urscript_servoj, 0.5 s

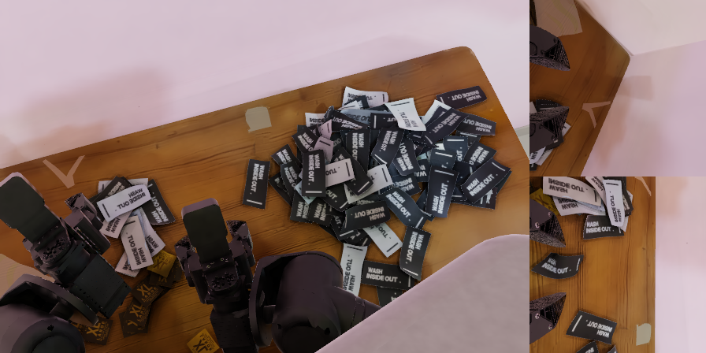R joints -8 -2 51 -100 -49 36 -67, 383 81 43, 64 2 -76, 4 -100 0, 58. L joints 5 23 -5 -121 68 44 69, 455 297 113, 62 31 -72, 45 -89 1, 46. Camera 154 57 890, 33 -10 -94, -29 -96 0
servoj([-0.1340, -0.0321, 0.8909, -1.7373, -0.8499, 0.6364, -1.1713]) # right
rq_move(94) # right
servoj([0.0841, 0.3998, -0.0834, -2.1118, 1.1871, 0.7615, 1.2017]) # left
rq_move(127) # left

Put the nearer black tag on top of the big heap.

servoj([-0.1783, -0.0543, 0.9445, -1.7096, -0.9043, 0.5822, -1.1980]) # right
rq_move(98) # right
rq_move(129) # left
